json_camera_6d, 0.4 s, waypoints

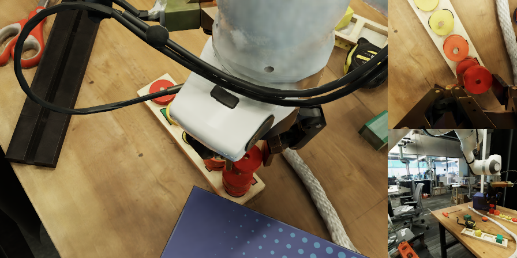R 60 31 535, 1 46 89, 99 -10 5, 36. Camera 571, 0 -47 -88
{"arm": {"position": [0.060, 0.031, 0.535], "rotation": [-0.114, -0.883, 0.455, 0.993, -0.104, 0.046], "gripper": 0.036}}

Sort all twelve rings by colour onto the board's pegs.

{"arm": {"position": [0.057, 0.036, 0.536], "rotation": [-0.093, -0.883, 0.460, 0.996, -0.081, 0.046], "gripper": 0.000}}
